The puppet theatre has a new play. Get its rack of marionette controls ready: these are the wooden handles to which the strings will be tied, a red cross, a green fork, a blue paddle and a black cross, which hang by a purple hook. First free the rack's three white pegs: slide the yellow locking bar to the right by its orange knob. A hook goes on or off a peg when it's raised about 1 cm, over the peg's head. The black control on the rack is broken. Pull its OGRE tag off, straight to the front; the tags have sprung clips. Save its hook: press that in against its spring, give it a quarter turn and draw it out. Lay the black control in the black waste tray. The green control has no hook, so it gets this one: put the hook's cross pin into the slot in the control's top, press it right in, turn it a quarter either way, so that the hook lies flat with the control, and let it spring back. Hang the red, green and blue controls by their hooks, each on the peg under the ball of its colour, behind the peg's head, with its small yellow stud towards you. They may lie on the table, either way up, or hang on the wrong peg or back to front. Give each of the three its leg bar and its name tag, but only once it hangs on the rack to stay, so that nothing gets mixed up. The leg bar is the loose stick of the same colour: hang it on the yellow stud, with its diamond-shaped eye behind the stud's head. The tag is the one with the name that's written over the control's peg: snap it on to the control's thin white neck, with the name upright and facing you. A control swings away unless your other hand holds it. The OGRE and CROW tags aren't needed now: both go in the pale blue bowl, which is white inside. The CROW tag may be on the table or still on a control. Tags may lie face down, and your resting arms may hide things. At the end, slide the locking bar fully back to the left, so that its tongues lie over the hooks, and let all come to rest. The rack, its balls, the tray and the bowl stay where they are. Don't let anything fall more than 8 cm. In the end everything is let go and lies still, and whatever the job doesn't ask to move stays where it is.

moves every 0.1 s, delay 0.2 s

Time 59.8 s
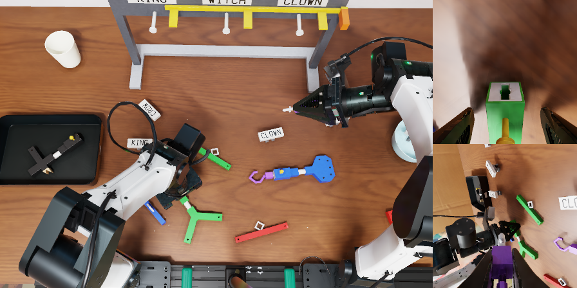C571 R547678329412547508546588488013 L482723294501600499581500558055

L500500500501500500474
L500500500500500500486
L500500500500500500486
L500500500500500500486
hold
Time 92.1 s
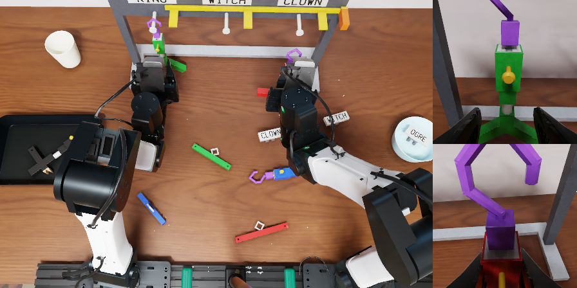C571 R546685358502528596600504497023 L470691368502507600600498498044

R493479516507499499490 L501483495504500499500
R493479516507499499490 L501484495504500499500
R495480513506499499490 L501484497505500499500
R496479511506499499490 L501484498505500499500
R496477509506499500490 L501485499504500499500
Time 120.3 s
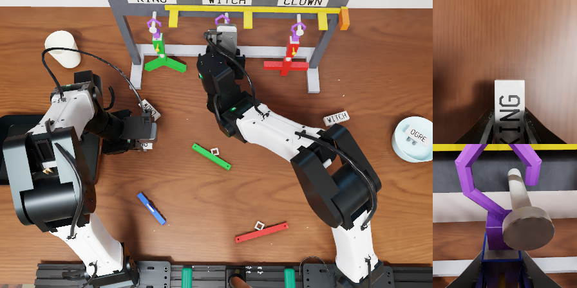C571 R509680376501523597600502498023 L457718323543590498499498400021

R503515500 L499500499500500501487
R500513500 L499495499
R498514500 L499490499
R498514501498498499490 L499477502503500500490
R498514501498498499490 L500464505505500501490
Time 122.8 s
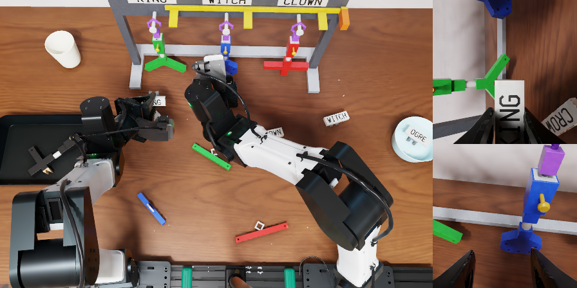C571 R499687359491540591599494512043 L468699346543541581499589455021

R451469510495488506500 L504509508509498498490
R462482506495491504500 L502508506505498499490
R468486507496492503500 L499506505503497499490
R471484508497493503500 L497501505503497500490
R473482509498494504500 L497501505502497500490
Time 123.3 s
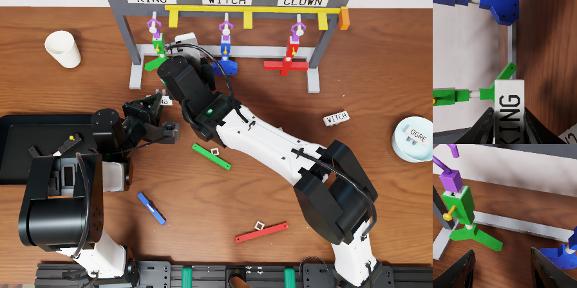C571 R485680362480548585597497524043 L471702348545529585500595468021

R477482508499495504500 L497501505502497500490
R481483507500496503500 L498499505502497500490
R484485506500496503500 L497500504501497500490
R486486506500497502500 L497499504501497500490
R487486506500497502500 L497499505502497500490
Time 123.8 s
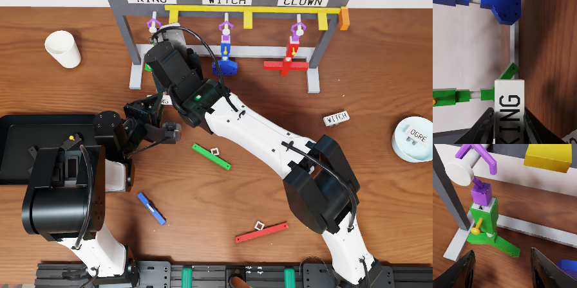C571 R478678365474551582595500530043 L471703348545527585500595470021

R488485506500497502500 L497499505502497500490
R489485506 L498500504
R492485505 L498499503
R495487504 L498498503
R497488502 L499498502
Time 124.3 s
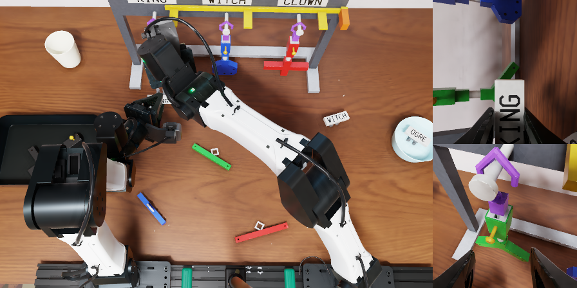C571 R474678366471553580594501533043 L471703349544526586500596471021

R498488502 L499498502
R498488503 L499498502
R498488503
R498489502
R499494501
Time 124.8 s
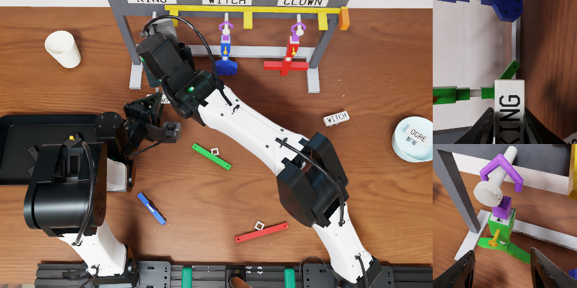C571 R474676367471552580594502533043 L470703349543526587500596471021

R500498500
hold
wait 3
R499502503
R499504505
R497508512499501499500
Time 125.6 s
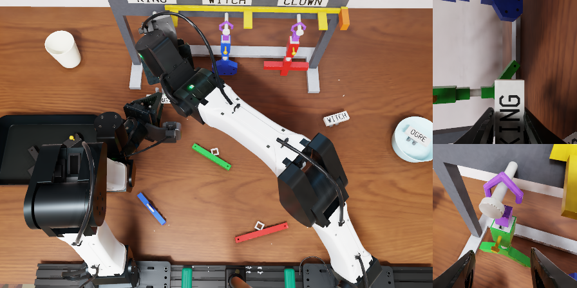C571 R473675367470552580594502534043 L470703349543526587500596471021

R496512517
R494514521
R494515520
R494513518
R494510516
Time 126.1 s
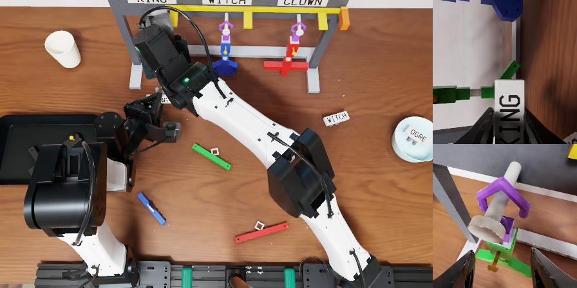C571 R471680374472553580595501532043 L470703349543526587500596471021

R495506512 L501494504501498500490
R496503508 L502489506501496500490
R498502504 L505480513502490500490
R499503502 L506471519504485500490
R499502501 L506470526507480500490
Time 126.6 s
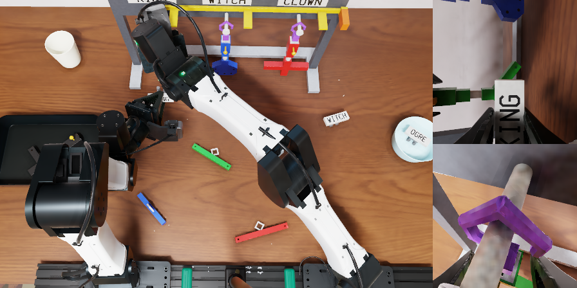C571 R470682378472552580595501532043 L472703351541528587501595470021

L502479528507477500490
L495490520504480500490
L491503517502482500490
L489508515501485500490
L493509514501488500490
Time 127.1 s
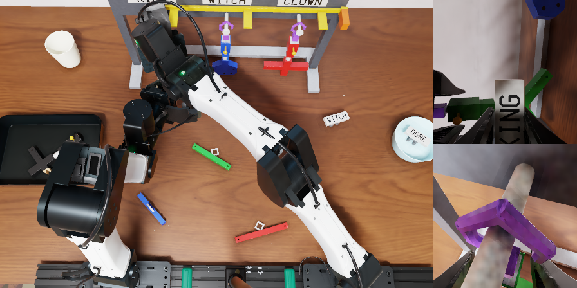C571 R469683378471553580594501533043 L477696359523521595505597478021

L495506511501491500490
R500500500500501500465 L495501510502493500490
R500500500500501500465 L495498509502495500490
R500500500500501500480 L495497509502496501490
R500500500500501500480 L496498507502497501490
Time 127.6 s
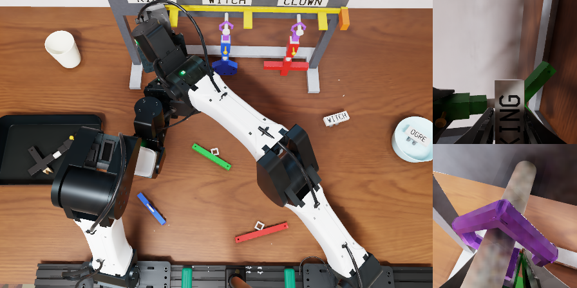C571 R469683379471553580594501533029 L476699364513519597506598480021

R500500500500501500480 L496498506
L496498505
L497498504
L497499503
L496501502
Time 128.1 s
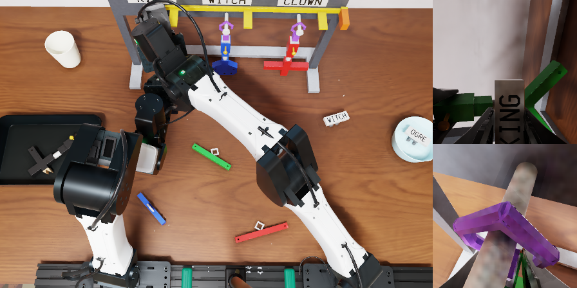C571 R469683379471553580594501533029 L475697366511517598507598482021

L496502501
L496502501
L496502501
L496502501
L497501501
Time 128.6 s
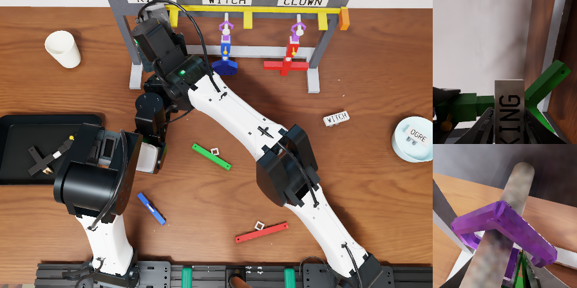C571 R470683379472553580595501532029 L475697366511517598507598482021

hold
L498501500501504501490
L496501500501507501490
L493502500501512501490
L494502498500517501490
L498502497500519500490
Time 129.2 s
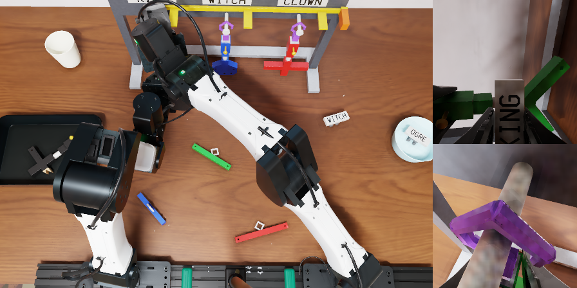C571 R470683379472553580595501532029 L473698367513517598505598482021

L502501496501521500490
L505502495501522500490
L504501495501522501490
L506499495501517500490
L508498495501513500490
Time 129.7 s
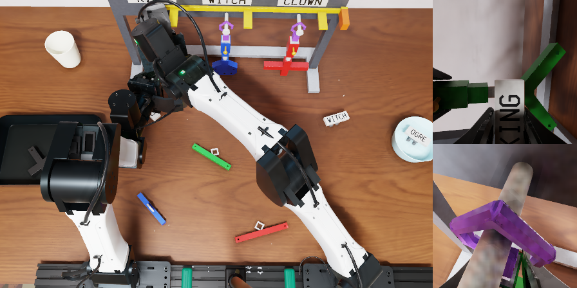C571 R470683379472553580595501532029 L468699367531517594502598481021

L509500495500509500490
L506501496500506500490
L503500497500504500490
L502500498500503499490
hold
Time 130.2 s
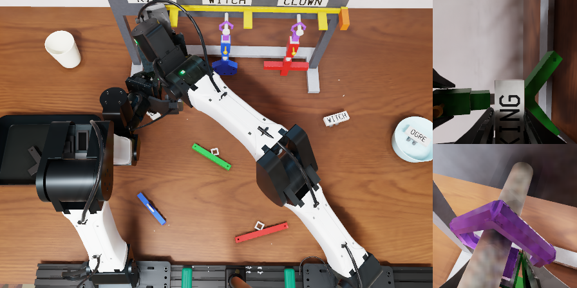C571 R470683379472553580595501532029 L470699367539517591500598482021

hold
hold
hold
hold
hold
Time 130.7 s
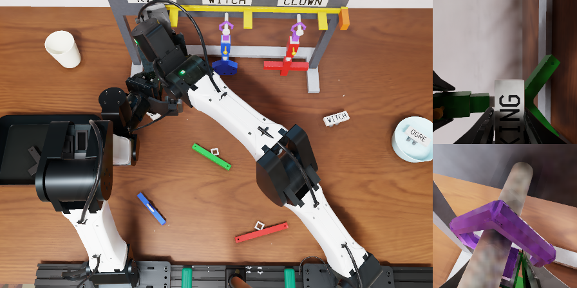C571 R470683379472553580595501532029 L470699366541517590500598482021

L500499501
L500498502500501500490
L500495504
L500494505500502500490
L501493505
L501491505
L501490504
L501489503
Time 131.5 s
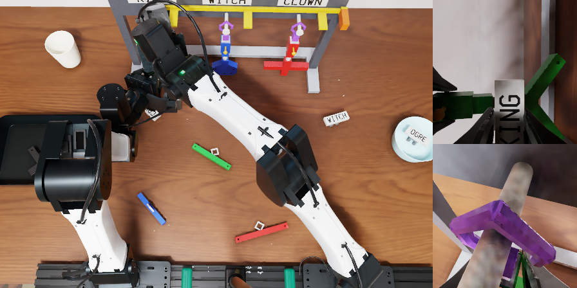C571 R470683379472553580595501532029 L470698368542517589500598481021

L501488502
L501487501
L501487501
L501487501503501501490
L501487501503501501490
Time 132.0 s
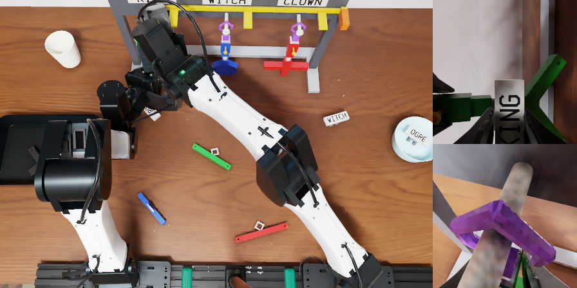C571 R470683379472553580595501532029 L470698369543518589500598480021

L501488502504501501490
L500490502504500501490
L500492503505500501490
L500492503504500501490
L500496502
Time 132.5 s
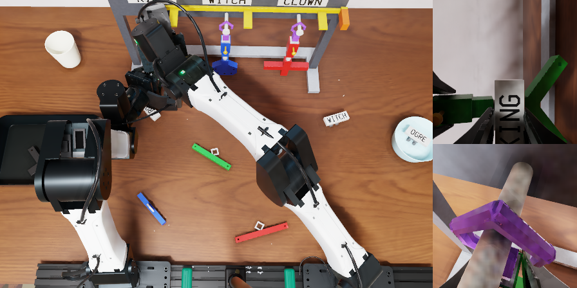C571 R470683379472553580595501532029 L471697369543516589500598482021

L500499502
L500499502
L500499502
hold
hold
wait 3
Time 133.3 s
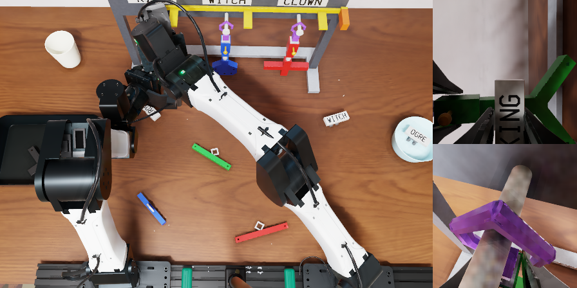C571 R470683379472553580595501532029 L471696370543515589499599484021

hold
L500500501501500500490
L500500501502500499490
L500501502504500499490
L500501503505500499490
L500501505506500499490
L499501507506499499490
L499501509505499499490
R499502498 L499501510504499499490
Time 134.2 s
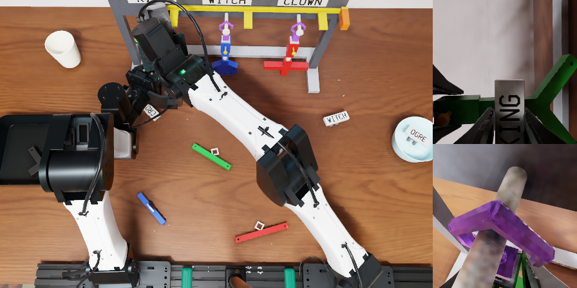C571 R470682379473552581595501531029 L471696371545508589499600492021

R499501498 L498501507
R499502498 L498501504
R499502498 L498501503
R500502498 L498501503
R500502498 L499501501
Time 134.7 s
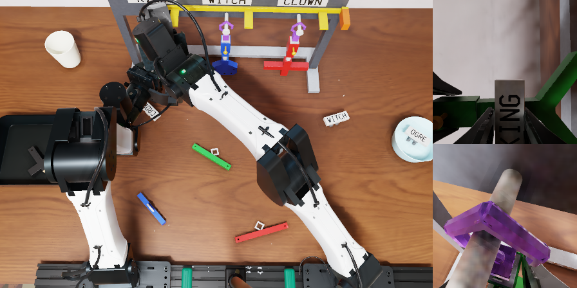C571 R470682380473552581595501531029 L471697374545504589499600495021

L499500500
hold
L499499498
L499500496
L499500497
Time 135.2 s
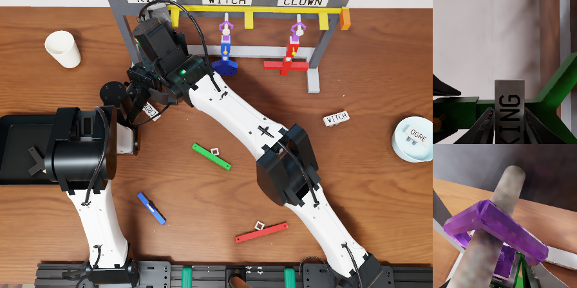C571 R470683380473552581595501531029 L471697374545505589499600495021

L499500497
L499500497
L498500497
L498500497
L498500497
L499500498
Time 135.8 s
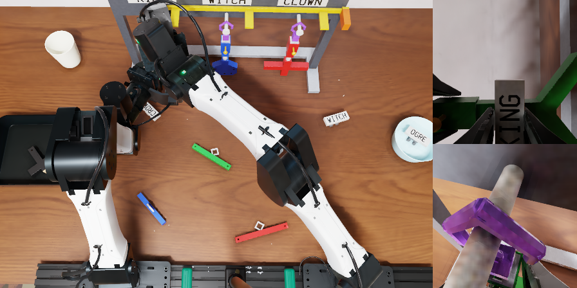C571 R470683379473552581595501531029 L471697374545504589499600495021

L499500498
hold
hold
hold
hold
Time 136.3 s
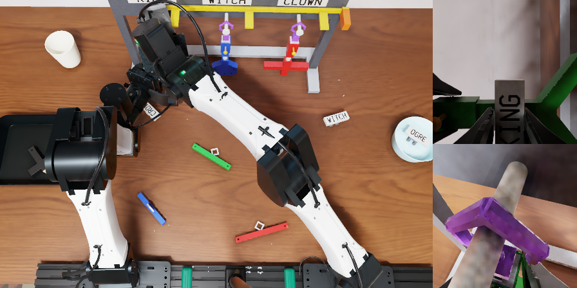C571 R470683379472552580595502532029 L471697373544504590500600496021

L500500500500499500523
L500500500500499500523
L500500499500500500516
L502501498
L503501498
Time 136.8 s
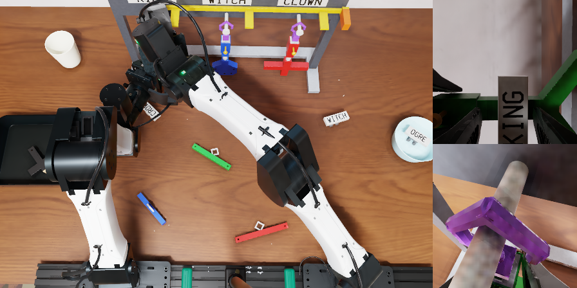C571 R470683379472553580595502532029 L470697374542504591500600496043

L503500499
L503500499
L502500499
L502500499
L502500499
L500500496
L498500493
R499500501500500500515 L494499484
R500500501500500500515 L490497477500500499500
R499499501501500500512 L491496475496499495500
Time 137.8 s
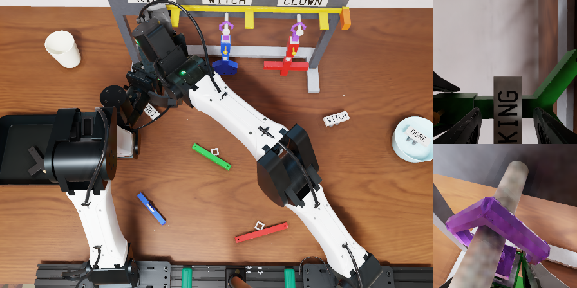C571 R470683379472553580595501532031 L470698371543504590500600495043

R498496502 L496495477493498491500
R499495499 L499494486495499492500
R501493496 L499498494497499495500
R505488485 L499503499497499497500
R510481474500501501500 L499504500
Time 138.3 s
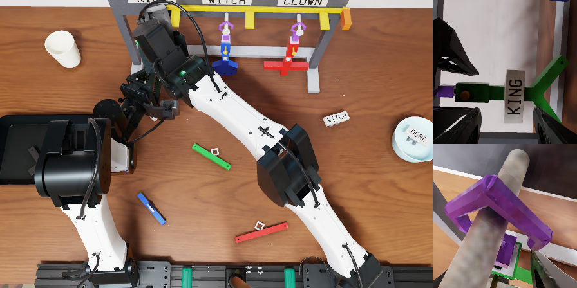C571 R470684378473554580595501532043 L469695363542505590507599492043

R518467468500504504500 L498503501
R524465465499507506500 L498499502
R522467473500508508500 L499498502
R527474477498511509500 L499498502
R530481476495512510500 L499498502
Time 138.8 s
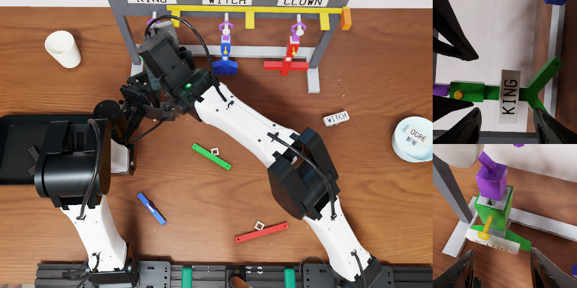C571 R477685366475560576595501530043 L469696362542507590509599489043

R530485476494513510500 L499498502
R533486477493514510500 L499498502
R535486477493515511500 L499498502
R532487480494514511500 L499498502
R535487482494515511505 L504496499497498495500
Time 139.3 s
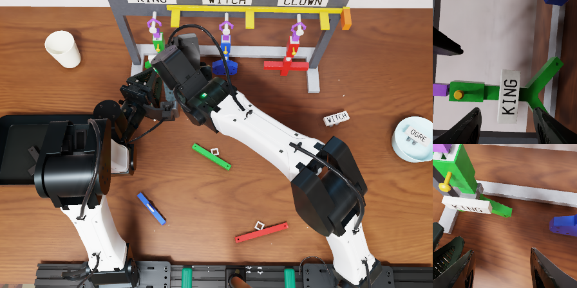C571 R488686355482569570598509516043 L469696362542507590509599489043

R538490481492515511505 L508495496493497491500
R533491483493513511500 L509494495492496489500
R533491484492514512500 L514496491489496487500
R535494482491514512500 L515502489486496485500
R530494485492512511500 L512504489487496486500
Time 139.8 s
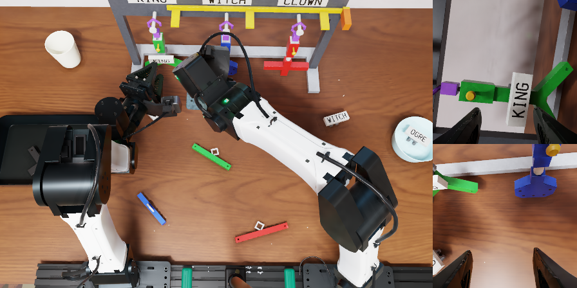C571 R502688348488576563599517498047 L471692362540508591518597484043

R531494486492513511500 L512503490487495486500
R533495484491514511500 L513504489485494485500
R529495486492512510500 L512504489487495487500
R530495487492513511500 L512501490488494486500
R532497486491513511500 L512504490486492484500
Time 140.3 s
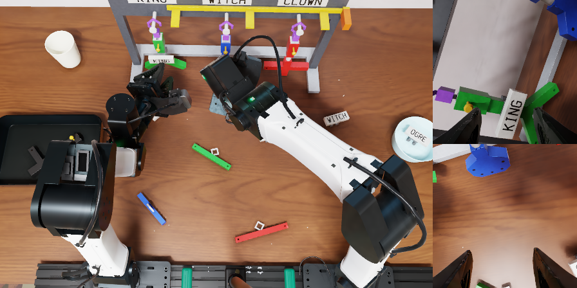C571 R516690342492585552595523478047 L476689360537515592536589471043

R528497488492511509500 L511505491488494487500
R529497490492512510500 L512502493488493486500
R532499489491512510500 L512502494486491485500
R527499490492511509500 L512499496490493487500
R528498491492511509505 L513490500492491486500
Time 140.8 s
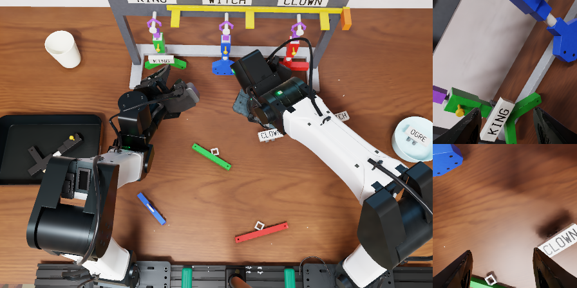C571 R530693337493591540588525459047 L481691357533526591552575459043

R531500491490512510505 L514489502490490485500
R526498492493510509500 L513490501492492487500
R527499494493511509500 L513487503493491486500
R530499493491512510500 L515489503491489485500
R524498495492509508500 L514491502493491487500
